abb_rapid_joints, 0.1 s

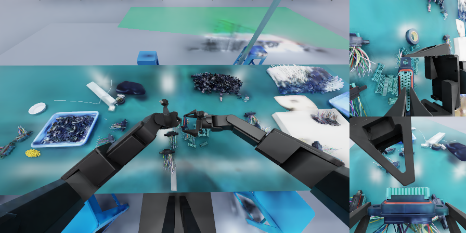R joints -24 34 53 -81 -24 43 -9, 460 -35 136, 12 96 -25, 99 -13 1, 93. L joints 13 -21 -45 112 69 42 -43, 461 -2 167, 37 -67 -65, -11 -72 68, 4. Torso joints 33. Base. Camera 219 25 628, 50 0 -87, 0 -100 0
T_ROB_R: MoveAbsJ [-23.7,33.6,53.5,-81.2,-23.7,43.2,-8.9], vmax, fine, tool0;
T_ROB_R: g_MoveTo 92.7;
T_ROB_L: MoveAbsJ [13.3,-20.6,-45.5,112.4,69.2,41.7,-43.0], vmax, fine, tool0;
T_ROB_L: g_MoveTo 4.2;
Set_torso [33.0];
Set_base [0.0,0.0,0.0];

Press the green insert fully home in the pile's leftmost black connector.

T_ROB_R: g_MoveTo 51.4;
T_ROB_L: MoveAbsJ [13.3,-20.6,-45.5,112.4,69.2,41.6,-42.9], vmax, fine, tool0;
T_ROB_L: g_MoveTo 5.6;
